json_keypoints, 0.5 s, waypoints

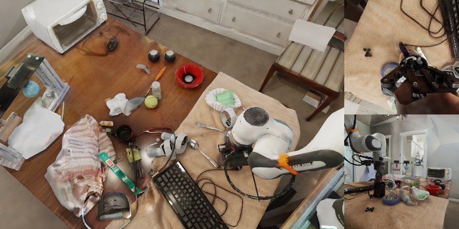R 443 152 82, 0 0 -100, 59 81 0, 19. Camera 359 546 1046, 35 -30 -89, -65 -76 0
{"arm": {"points": [443.9, 151.6, 201.9, 432.0, 135.8, 82.0, 455.0, 167.3, 81.9]}}

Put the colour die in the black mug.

{"arm": {"points": [444.0, 151.6, 197.5, 436.7, 141.5, 77.6, 450.8, 160.5, 77.4]}}
